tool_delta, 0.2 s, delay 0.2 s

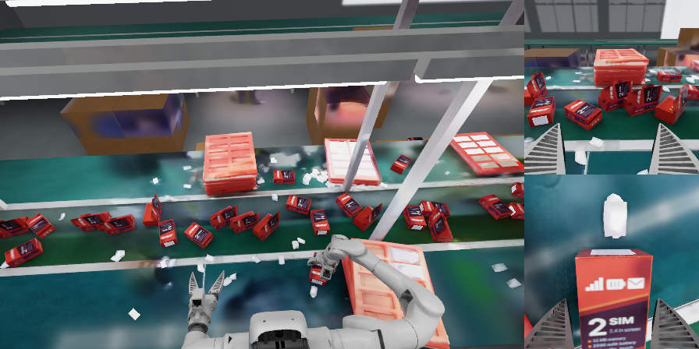R 277 1287 545, -5 98 17, -95 -10 30, 112. L -248 1094 436, -5 36 93, 100 0 5, 119. Camera 1324, -1 73 68, 100 2 0

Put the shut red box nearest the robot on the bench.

R498502494500500500438
